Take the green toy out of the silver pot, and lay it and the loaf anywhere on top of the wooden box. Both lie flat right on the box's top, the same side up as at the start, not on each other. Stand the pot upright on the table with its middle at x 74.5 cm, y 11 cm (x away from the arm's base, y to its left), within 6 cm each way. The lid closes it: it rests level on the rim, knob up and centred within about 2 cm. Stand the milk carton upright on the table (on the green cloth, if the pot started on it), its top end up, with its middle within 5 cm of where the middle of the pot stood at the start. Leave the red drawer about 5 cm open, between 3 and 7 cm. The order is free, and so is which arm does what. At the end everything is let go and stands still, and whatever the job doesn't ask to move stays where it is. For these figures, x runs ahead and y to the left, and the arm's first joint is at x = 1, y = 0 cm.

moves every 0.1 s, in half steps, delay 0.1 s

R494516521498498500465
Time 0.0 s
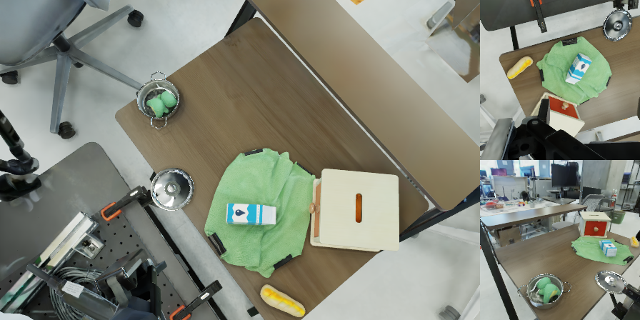C576 R485616237512597522457485589089e366534181

R487532541498498502465
R478558576496496502468
R472578604494496502478
R467594625492496503488
R464602633492496505500
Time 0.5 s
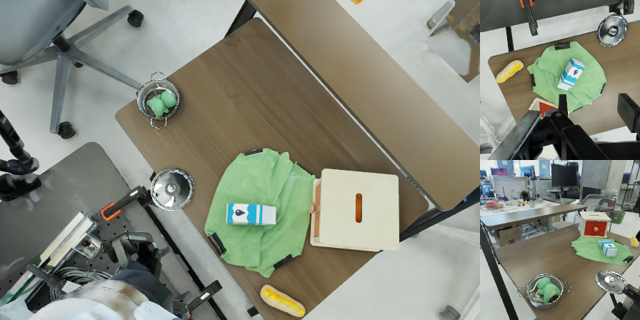C576 R480627251509598519453487587053e373531185

R464606635492496505500
R466606633492496505500
R468606633492496505500
R468608635492496505500
R468606639492496505500
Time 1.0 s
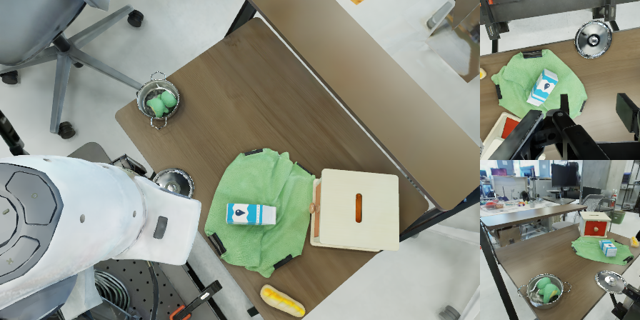C576 R471646275506599513449492585053e389527198

R470604643492496505500
R471604645492496507500
R473606644492496507500
R475608644492494505500
R477610644490494503500
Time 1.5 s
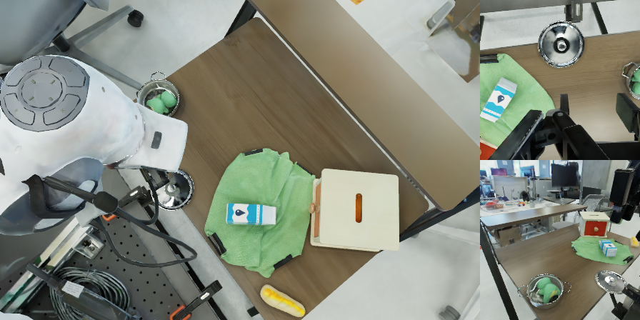C576 R464664299503600508445495583053e407528219

R475612646490494503500
R475612646490494503500
R473612648492494503500
R473612648492494503500
R478610638492496503500
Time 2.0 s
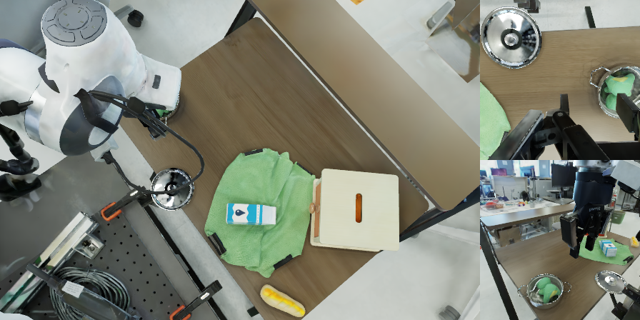C576 R457680321501600503440498580053e420537239

R483608624492496503500
R494594587492498501500
R506582552494500498500
R514552523494502496500
R515526511496502496500
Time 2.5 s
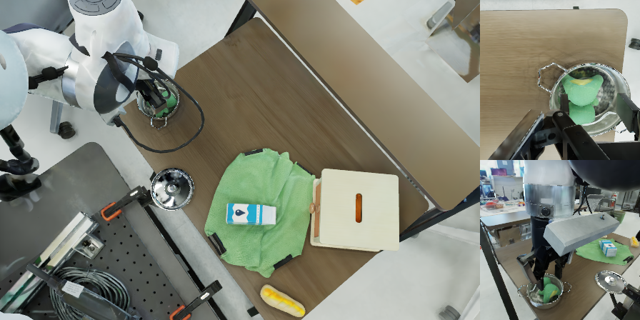C576 R453697336498600501438498579053e427550255

R515506507
R510498503
R508496499
R508498497
R506498496
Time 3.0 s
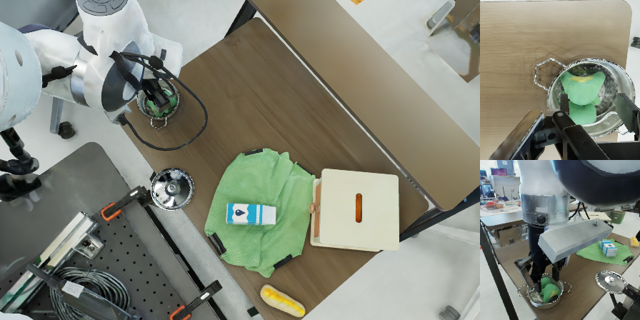C576 R454698337499600501439499579053e428553257

R504500496
R502500496
hold
hold
hold
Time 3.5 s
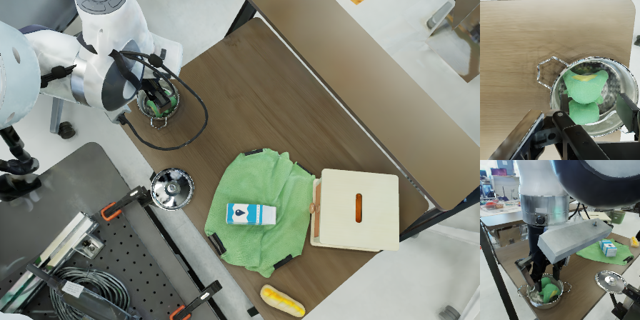C576 R454698337500600500439500579053e428553257

hold
R504520506500504500500
R509540511500510500500
R509556511500508500500
R505568512
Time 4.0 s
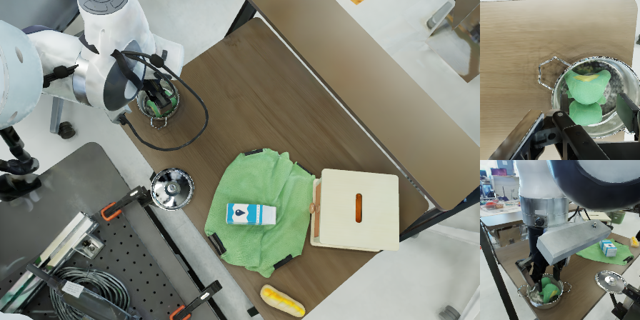C576 R455701337500600499442501581053e428554258

R503554512
R503536514
R503520514
R503508514506500500500
R503504510
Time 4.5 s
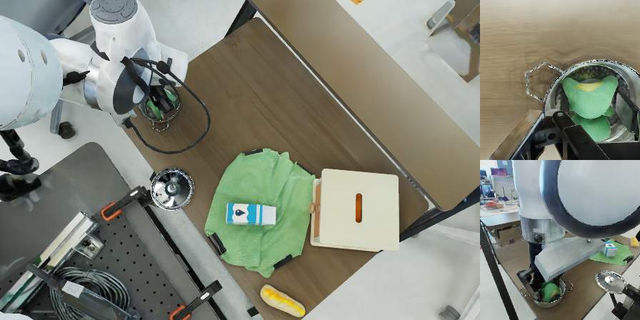C576 R456707338500600498442501582053e430559262

R500504506
R500502502502500500460
R500502500502500500460
R500502498500500500460
R500500498500500500460
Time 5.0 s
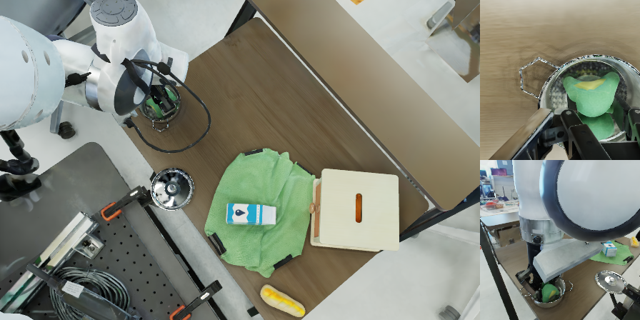C576 R456708338500600500442500582039e430559262

R498500496500500500462
R498500496500500500462
R498500496500500500462
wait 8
R500470498
R500444498
R508410493
